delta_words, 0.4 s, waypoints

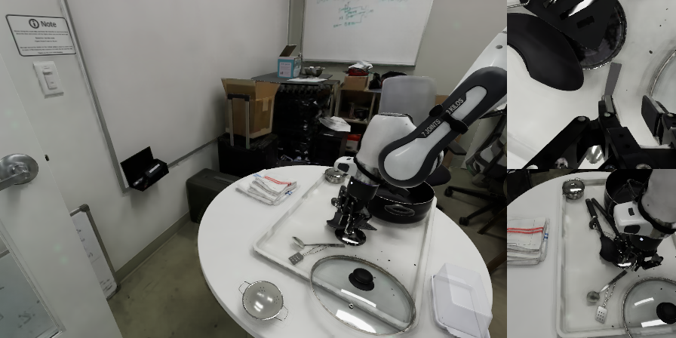R 273 510 596, -18 98 -3, 16 -1 -99, 33. Camera 598, 0 47 88, 100 1 0

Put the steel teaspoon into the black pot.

R left 22 down 74 away 3 tipaway 1 cw 9 tipright 10 open 1
